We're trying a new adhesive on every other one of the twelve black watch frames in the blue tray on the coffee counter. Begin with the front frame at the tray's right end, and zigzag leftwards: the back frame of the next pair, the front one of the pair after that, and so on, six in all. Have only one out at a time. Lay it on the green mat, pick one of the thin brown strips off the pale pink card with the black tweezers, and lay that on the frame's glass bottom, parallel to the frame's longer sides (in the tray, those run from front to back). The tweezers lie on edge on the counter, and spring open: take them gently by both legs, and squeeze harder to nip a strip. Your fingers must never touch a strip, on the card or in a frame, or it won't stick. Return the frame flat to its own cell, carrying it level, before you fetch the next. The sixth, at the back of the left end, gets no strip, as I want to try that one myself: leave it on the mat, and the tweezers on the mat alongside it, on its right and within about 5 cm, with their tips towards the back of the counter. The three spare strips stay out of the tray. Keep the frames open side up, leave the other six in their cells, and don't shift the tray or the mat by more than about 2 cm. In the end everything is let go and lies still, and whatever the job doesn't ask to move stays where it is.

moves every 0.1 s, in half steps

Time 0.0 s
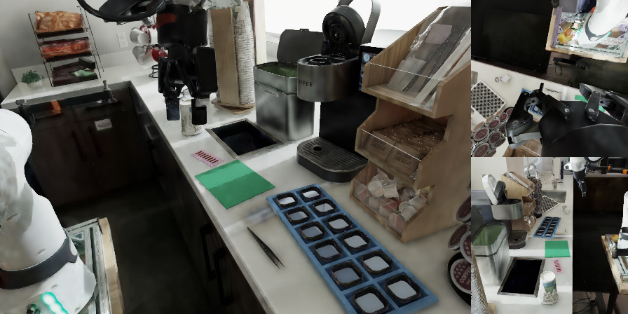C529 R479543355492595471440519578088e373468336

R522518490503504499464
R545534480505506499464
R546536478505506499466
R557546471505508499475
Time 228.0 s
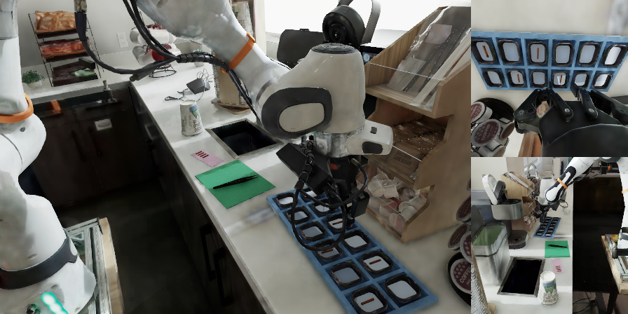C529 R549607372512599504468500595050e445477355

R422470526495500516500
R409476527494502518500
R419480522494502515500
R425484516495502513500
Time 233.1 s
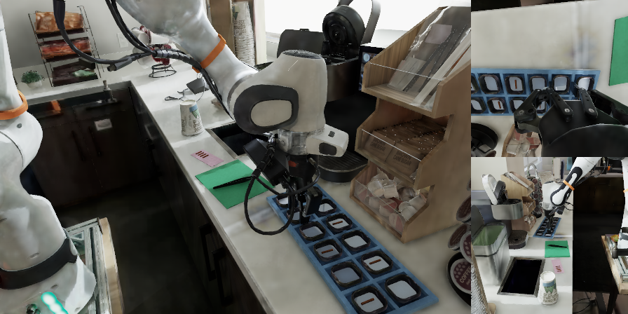C529 R528611379500600500469500595050e438473357

hold
hold
R498500499500500500460
R498500499500500500460
R498500499500500500460
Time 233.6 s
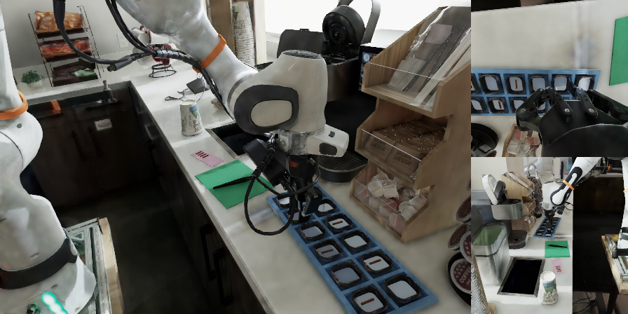C529 R528611379500600500469500595041e438473357

R498500499500500500460
R497500501500500500460
R497500501500500500460
R498500499
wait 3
R499482502
R499462502
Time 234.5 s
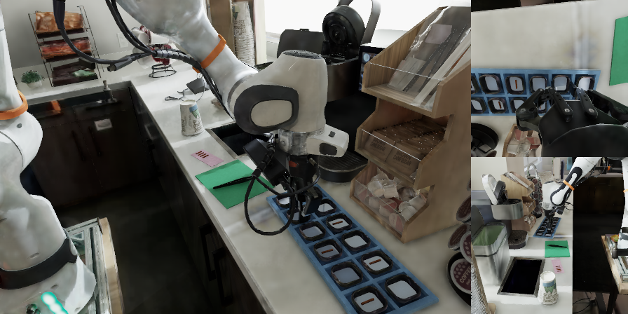C529 R528611379500600500469500595041e438473357

R499448502
R496436502
R485440514
R476446525
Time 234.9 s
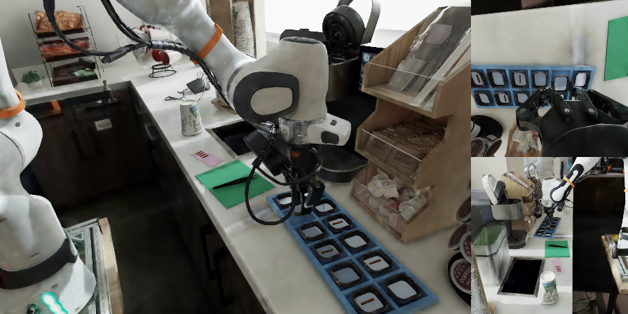C529 R529605379502600500469500595041e435472356

R459462550
R446474568
R448484555
R442488558
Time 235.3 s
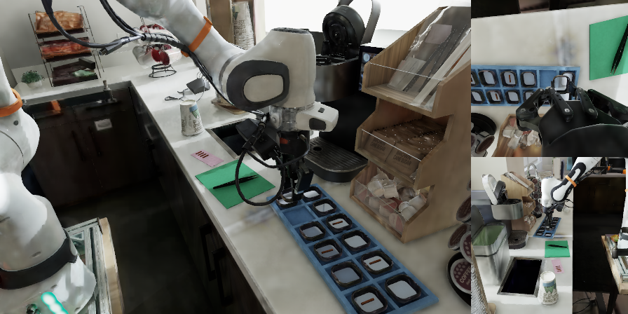C529 R526603387501600501469500595041e432470358

R440488562
R437486567
R434486575
R432486578
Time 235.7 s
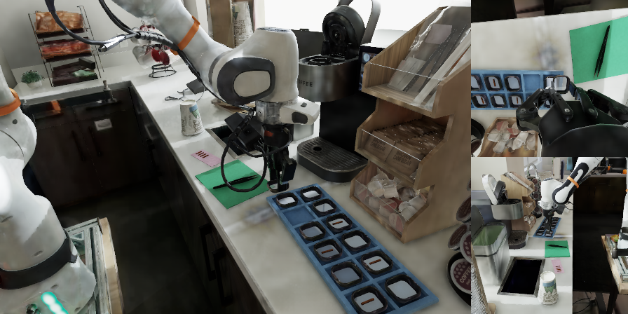C529 R518603399500600501469499595041e429470360

R434486575
R434486575
R437486574
R438488573
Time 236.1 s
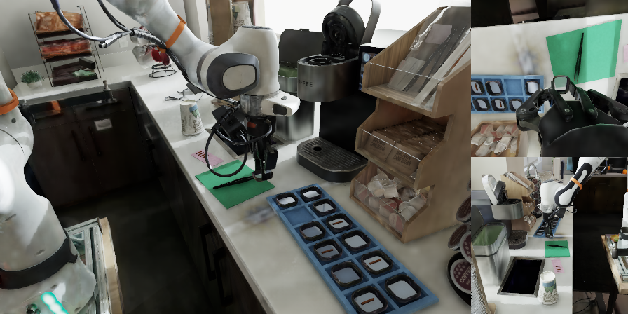C529 R511603410500600501469499595041e427469362

R440488574
R440488574
R445488565
R449494563
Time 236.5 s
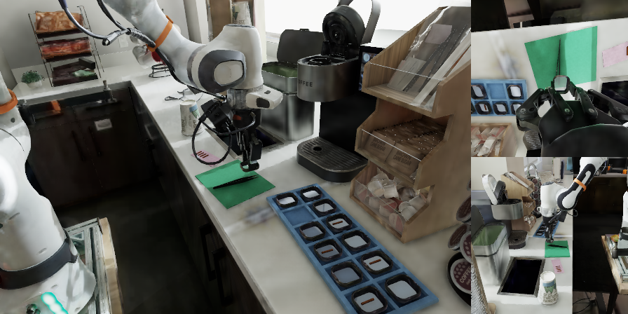C529 R502602424500600501469499595041e425469365

R453500556
R464502541
R471512534
R477522526
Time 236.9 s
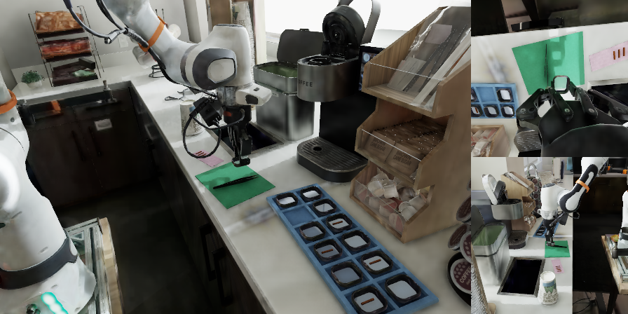C529 R497603430500600500469500595041e425469366

R483526525
R486522520
R491522515
R493520512
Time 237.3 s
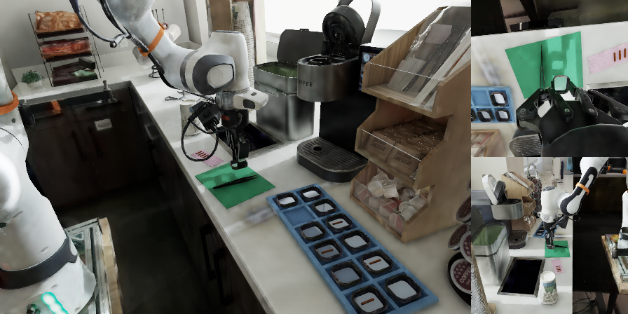C529 R495606432500600500469500595041e426470368

R496520511
R495520509
R495516509
R495516509
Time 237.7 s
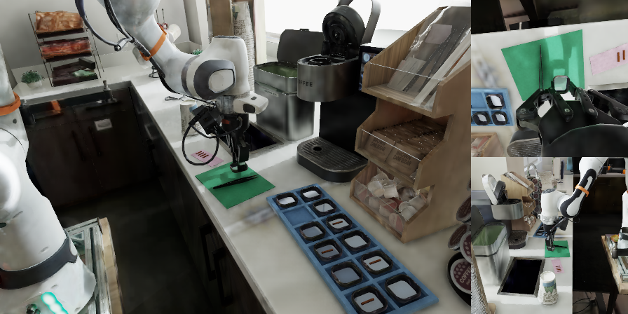C529 R495609432500600500469500595041e428471369

R496516507
R496512507
R496508507
R496502507
